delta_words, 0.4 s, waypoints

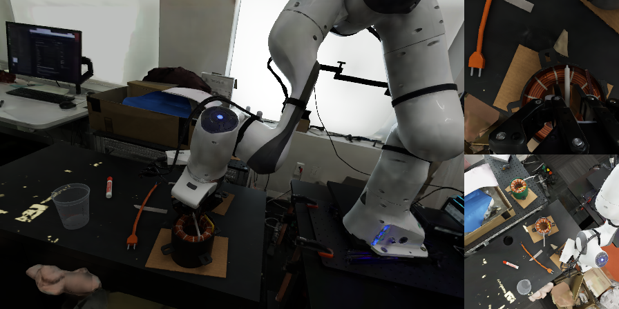R -36 452 494, -11 95 29, 93 -1 37, 21. Camera 572, 7 44 90, 99 -16 0

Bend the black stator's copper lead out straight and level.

R right 1 up 30 away 1 tipnear 6 ccw 2 tipright 3 open 1
